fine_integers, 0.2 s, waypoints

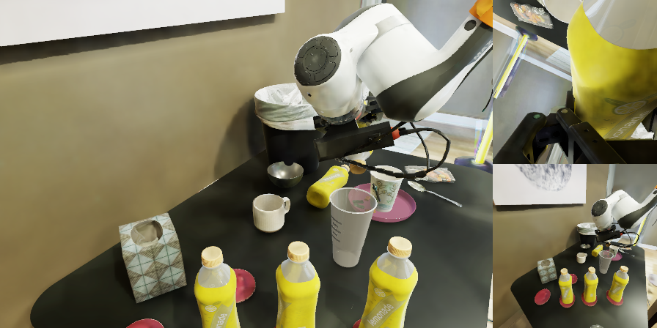R 502 -103 292, 16 -81 -56, 86 39 -32, 61. Camera 219 573 564, 61 -65 -46, -75 -66 -5
50185,-10313,29195,11093,20748,-9682,6115

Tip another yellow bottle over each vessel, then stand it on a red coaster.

49704,-9458,28485,10824,19419,-10503,2132
